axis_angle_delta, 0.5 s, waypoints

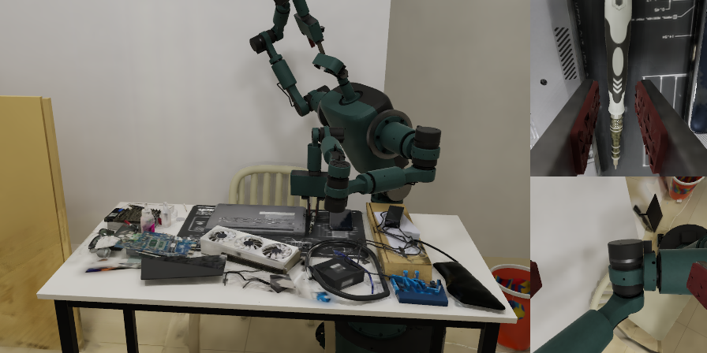R 13 -361 532, -48 -20 -86, -1 97 -22, 86. L 247 140 48, -4 -8 -100, -86 51 0, 19. Camera 984 1674 794, -32 -88 -34, -94 34 0

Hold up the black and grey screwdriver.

right position: 0.0 0.0 0.0; rotation: -0.43 0.70 -0.57 0.1
left position: 0.0 0.0 -3.1; gripper: 1.9
